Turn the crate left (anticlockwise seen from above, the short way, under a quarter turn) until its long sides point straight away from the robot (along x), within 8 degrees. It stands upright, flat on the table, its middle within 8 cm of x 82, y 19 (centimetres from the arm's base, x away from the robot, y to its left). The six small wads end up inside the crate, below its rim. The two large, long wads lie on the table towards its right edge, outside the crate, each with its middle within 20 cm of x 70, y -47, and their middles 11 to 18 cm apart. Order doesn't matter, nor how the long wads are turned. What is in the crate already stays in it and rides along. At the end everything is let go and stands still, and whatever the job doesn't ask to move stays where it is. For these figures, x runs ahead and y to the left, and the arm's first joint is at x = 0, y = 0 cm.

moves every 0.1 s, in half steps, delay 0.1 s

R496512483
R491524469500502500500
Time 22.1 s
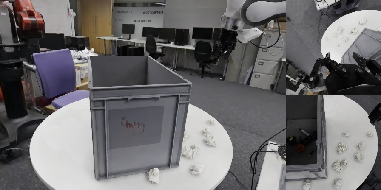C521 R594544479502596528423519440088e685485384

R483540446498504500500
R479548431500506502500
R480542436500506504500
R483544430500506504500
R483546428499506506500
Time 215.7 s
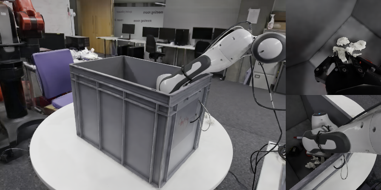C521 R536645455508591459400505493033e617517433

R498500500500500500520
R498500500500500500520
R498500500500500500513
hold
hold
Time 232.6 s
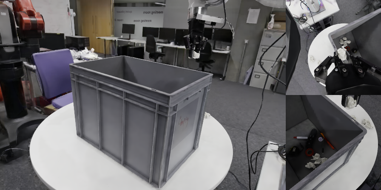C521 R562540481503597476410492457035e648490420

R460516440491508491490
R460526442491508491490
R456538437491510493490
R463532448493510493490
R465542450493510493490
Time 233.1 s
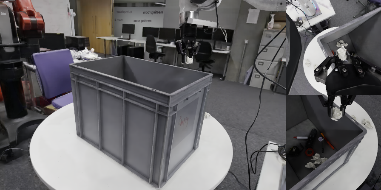C521 R552545471505596471410492457035e644492420

R467552450493510493490
R463562448493510493490
R472554455494510495490
R474558455494508495490
R476562455494510495490
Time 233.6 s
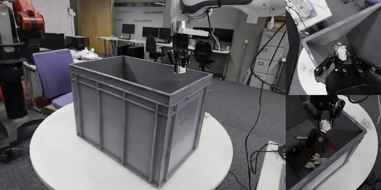C521 R544555464506594467409492458035e640494421

R475570453495510493490
R480558458495510493490
R480564458495508493490
R480568458494510495490
R478576458494510495490
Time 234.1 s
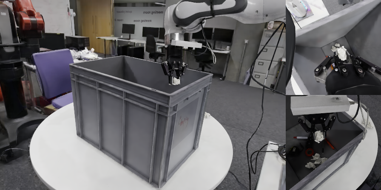C521 R539566459507593464409491459035e637495422

R486562462494510495490
R488566463494510495490
R488568463494510495490
R486576460494510495490
R490564465494508495490
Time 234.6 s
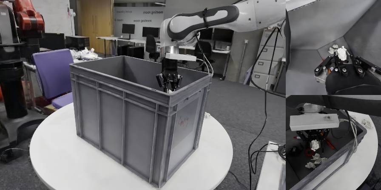C521 R533581453506591460408489461035e633498423

R492568463494508495490
R492572465494508495490
R490580463494508495490
R493566467496508496490
R495570467494508495490
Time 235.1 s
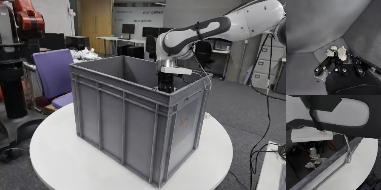C521 R530596449506590456408488464035e629501424

R495572467494508497490
R496580465494508497490
R499566470496506498490
R499570468496504498490
R499574468494504499490
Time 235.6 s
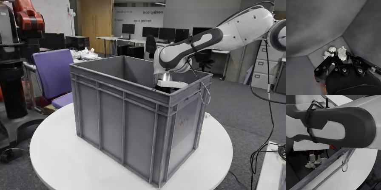C521 R527610445504588453406487467035e624506426

R497582466494504499490
R501568470494504499490
R501572470
R501574468496504500490
R501576468496504502490
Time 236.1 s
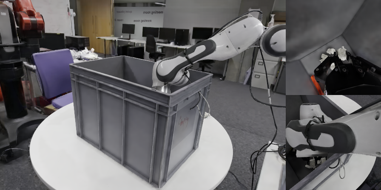C521 R525623441502587450406485470035e620510428

R503562470
R505556474496502500490
R504544476
R504538478496502500490
R506532481
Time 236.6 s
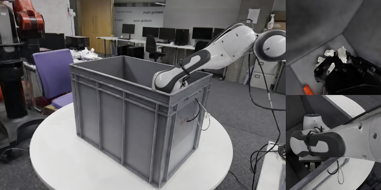C521 R524637437500585448405483472035e617515430

R506528483
R508518485
R507514487
R505512486
R505514486498502500490
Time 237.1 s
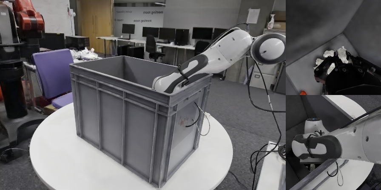C521 R524642436499585447405483473035e615518431

R506516484
R508514485
R509510487
R509504489
R509498491
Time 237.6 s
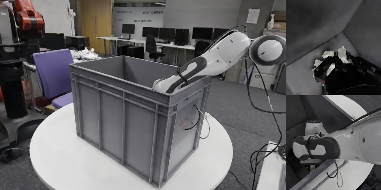C521 R523645435498584447405482474035e614519431

R509496491
R509496491
R509496491
R509496491
R509496493
R509496493
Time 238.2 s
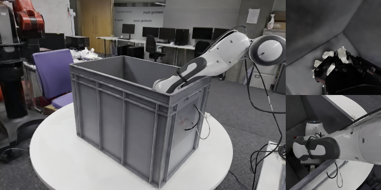C521 R523645434498584446405482474035e614519431

R508494497
R506494499
R506494503
R504496504
R502498504
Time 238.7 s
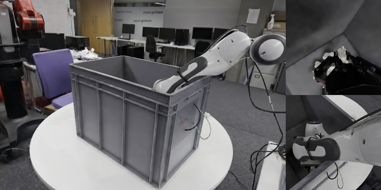C521 R524644434499584446405482474035e614519431

R502500502
hold
hold
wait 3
R498502500500500500520
R498502500500500500520
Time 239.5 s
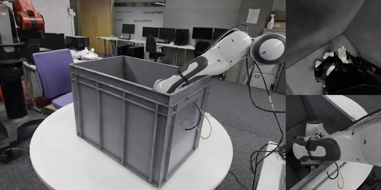C521 R525644434499584446405483474035e614518430

R498502500500500500520
R498502500500500500513
hold
hold
hold
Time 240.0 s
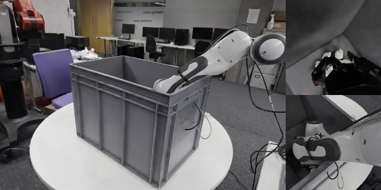C521 R525644434499584446405483474055e614518430

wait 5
R499482508502498500500
R500462516
R501430526504494498500
R506402535506492497500
R514372544511488495533
R519356548515486493533
R525348549517488494530
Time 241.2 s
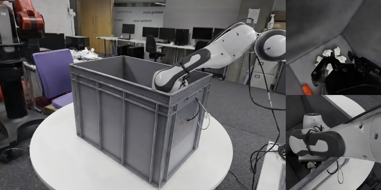C521 R523634437499585448406481471057e617515429

R529346547519490492520
R536348546521492492511
R540350544523492492500
R544352541525492492500
R548352537527492495500
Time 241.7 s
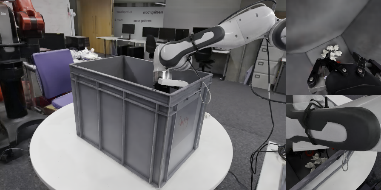C521 R525607445502590456409484462087e625504425

R553352534529494495500
R557352530528496497500
R564354527530496499500
R568356523532496499500
R574360520532496501500
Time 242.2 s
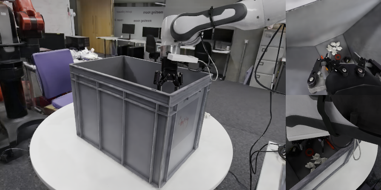C521 R532576451502596471412488454087e638494417

R579362516534498501500
R583364513534498501500
R585366511534498503500
R584374509532500503500
R582384508532500503500
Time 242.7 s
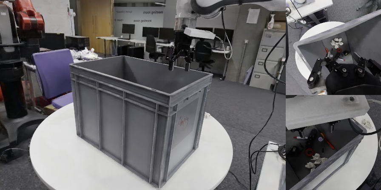C521 R541552453497599487415491448087e651487409

R573406510528500501500
R563422509524500500500
R547456509518502498500
R533482509513502495500
R523500510509504495500
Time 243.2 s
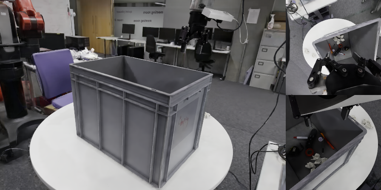C521 R551532453492600501417494445087e663483402

R517508512507504493500
R515506512507504495500
R515502512507504495500
R511500509506504497500
R508498505
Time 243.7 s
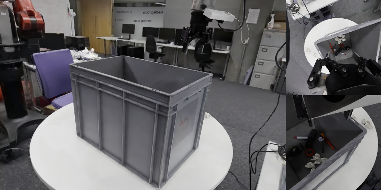C521 R552532454493600502416496445087e664483402

R506498501
R504498496
R502500496
hold
hold
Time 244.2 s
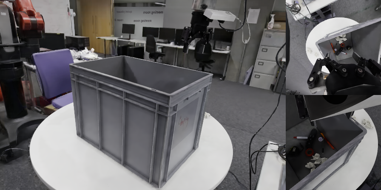C521 R553532455494600504415498447087e665483401

hold
hold
hold
hold
hold
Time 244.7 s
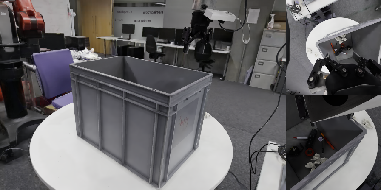C521 R554532454494600504415498447087e665483401

hold
hold
hold
hold
hold
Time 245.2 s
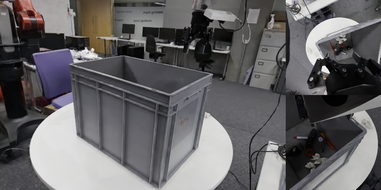C521 R553532454494600504415498447087e665483401

hold
hold
hold
hold
hold
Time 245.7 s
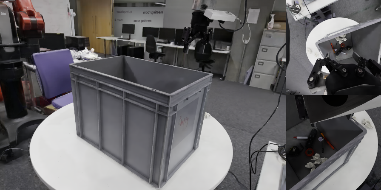C521 R553532454494600504415498447087e665483401

done
